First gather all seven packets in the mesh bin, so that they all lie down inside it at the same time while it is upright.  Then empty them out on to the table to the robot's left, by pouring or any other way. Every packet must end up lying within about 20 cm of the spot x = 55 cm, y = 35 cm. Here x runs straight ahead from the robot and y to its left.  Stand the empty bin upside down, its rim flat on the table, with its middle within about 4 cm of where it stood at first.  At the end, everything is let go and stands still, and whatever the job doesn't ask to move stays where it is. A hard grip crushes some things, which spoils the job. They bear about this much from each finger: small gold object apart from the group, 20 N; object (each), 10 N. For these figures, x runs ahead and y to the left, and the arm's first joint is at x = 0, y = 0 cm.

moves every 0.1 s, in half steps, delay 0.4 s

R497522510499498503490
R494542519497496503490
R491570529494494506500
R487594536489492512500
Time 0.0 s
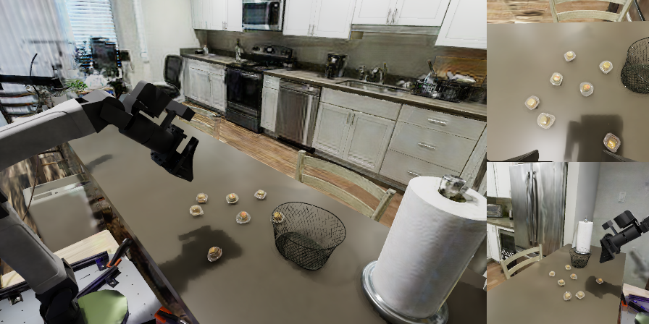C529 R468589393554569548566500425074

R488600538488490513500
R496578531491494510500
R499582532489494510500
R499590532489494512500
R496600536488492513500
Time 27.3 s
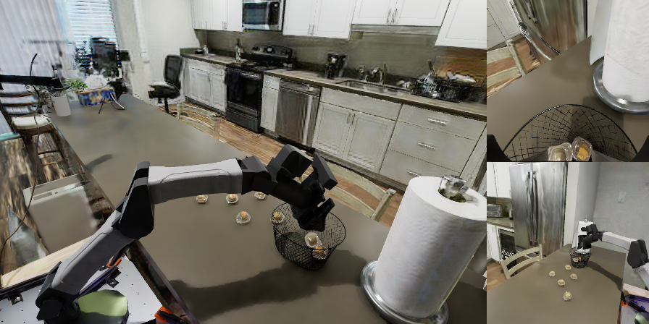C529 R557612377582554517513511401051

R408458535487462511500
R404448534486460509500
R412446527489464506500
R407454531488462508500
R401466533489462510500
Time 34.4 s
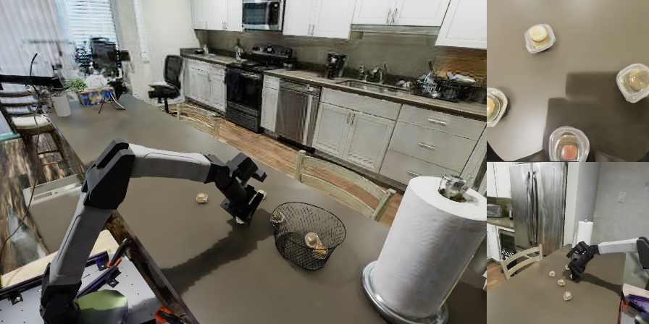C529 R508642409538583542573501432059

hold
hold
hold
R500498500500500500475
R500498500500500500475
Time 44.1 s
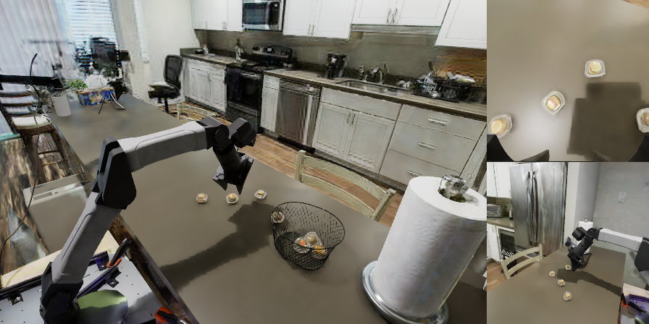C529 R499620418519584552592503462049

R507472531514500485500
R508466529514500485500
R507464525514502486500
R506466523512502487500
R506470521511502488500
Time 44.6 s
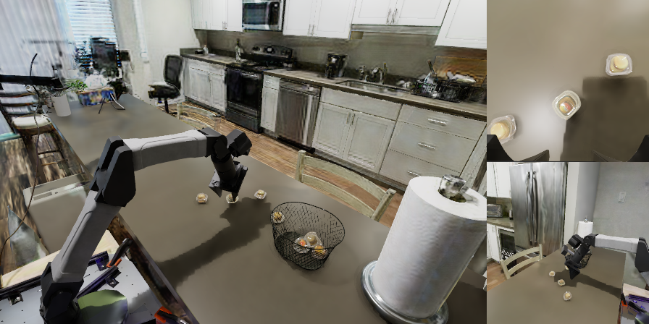C529 R495630422514585550594505465049

R504470524511502488500
R505466520511502488500
R506462517511502490500
R507458514511502490500
R509454514511502490500
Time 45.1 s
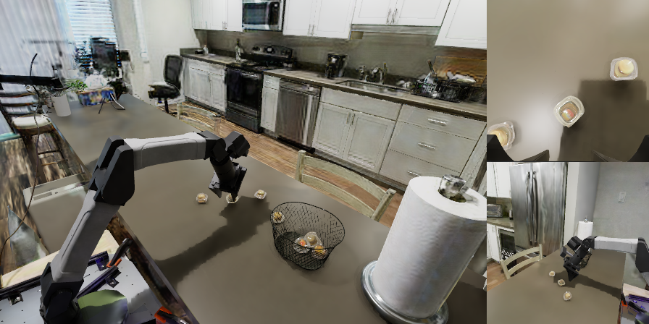C529 R495632425516584551594504466049

R507456513511502490500
R507456513511502490500
R506458511509502490500
R503472509506500494500
R502490506
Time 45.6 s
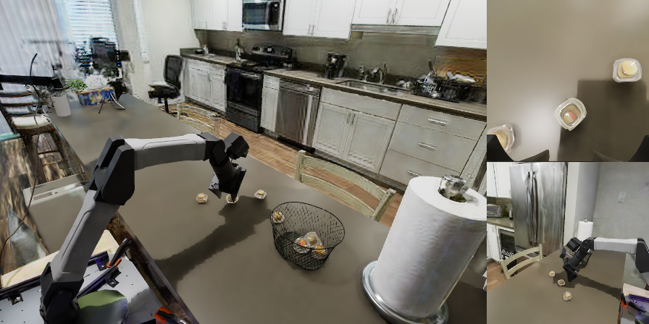C529 R495633425516584552594503466049

R501504502
R501506502
R501506502
R502506499
R502506499
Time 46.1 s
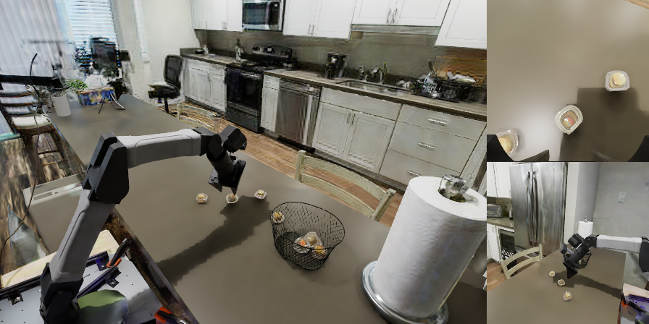C529 R496627427520581555594501465049

R500506500
R500508500
R499510498
R499510498
R499512498
R499510498
R497510499
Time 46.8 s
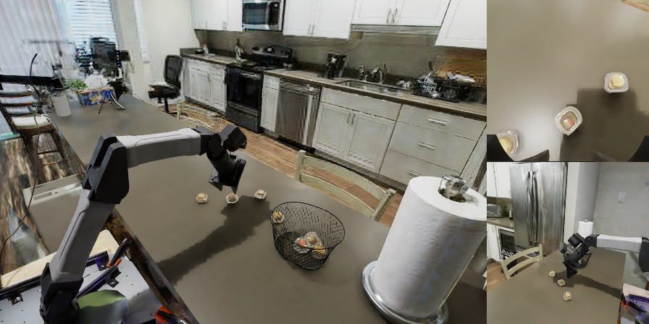C529 R496626427521580556594500465049

R497506499
hold
hold
hold
R507522514500494500509
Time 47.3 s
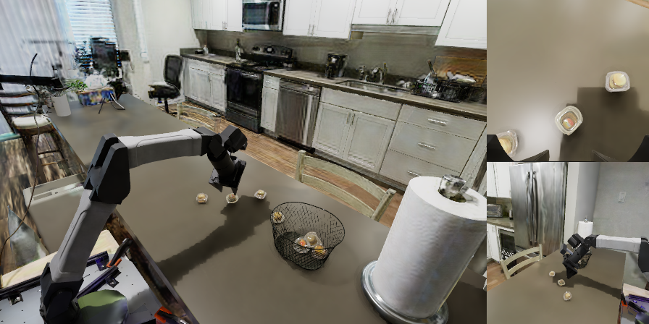C529 R496627427520581555594501465049

R512540528500490500509
R515552535500488500505
R511540530501488497500
R509524531505490496500
R513508531508492493500
R516506533510494492500
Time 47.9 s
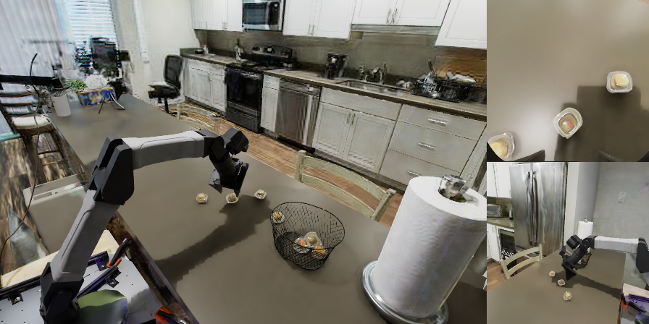C529 R497631428518582554594501466059

R515510531508494493500
R512512528507496495500
R511510526507496495500
R511506526507496495500
R511504526507496495500
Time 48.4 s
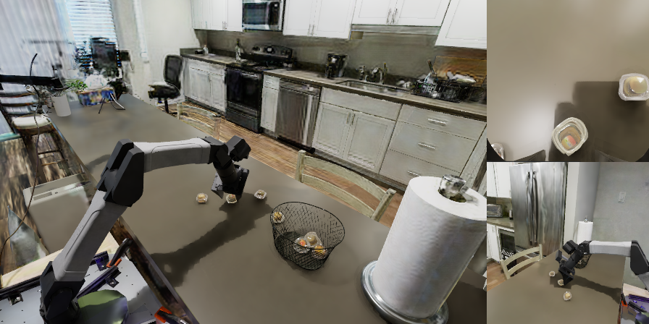C529 R498638432516583554595502469058

R511502526507496495500
R509500520507498495500
R506498517507498495500
R507496513505498496500
R506496511505498496500
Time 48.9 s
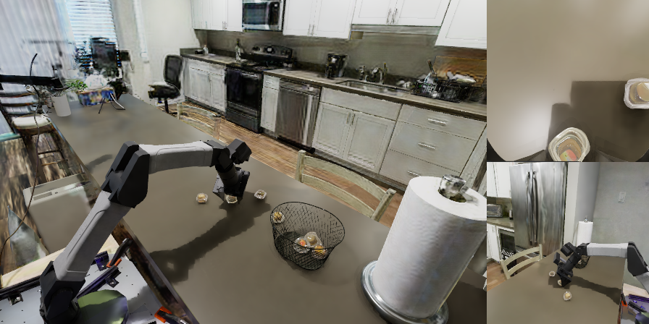C529 R498642434515583554595502470058

R503496509
R503496509
R503498508
R500500506
hold
